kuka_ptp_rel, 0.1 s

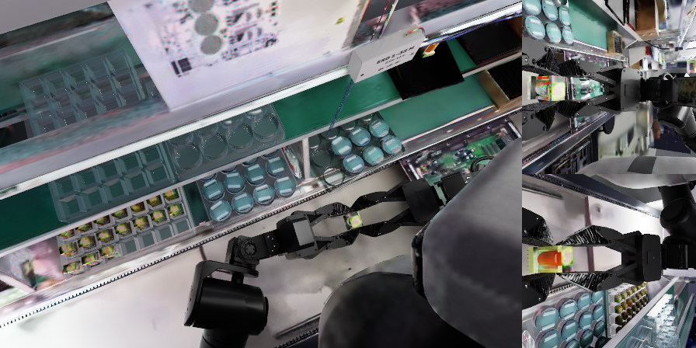R joints 55 -68 -12 -153 -23 15 31, 179 -56 198, 12 84 -53, 99 -11 5, 31. L joints 23 34 -16 -145 2 24 -64, 179 -45 220, -9 -95 -31, -99 11 -4, 31. Camera 163 171 852, 28 -11 -95, -38 -93 0

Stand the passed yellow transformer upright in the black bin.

R: PTP_REL {A1 -0.04, A2 0.00, A3 -0.10, A4 0.18, A5 -0.11, A6 -0.09, A7 0.12}
R: GRIP(17.6)
L: PTP_REL {A1 0.21, A2 -0.13, A3 0.09, A4 0.04, A5 0.08, A6 -0.27, A7 0.13}
L: GRIP(20.1)
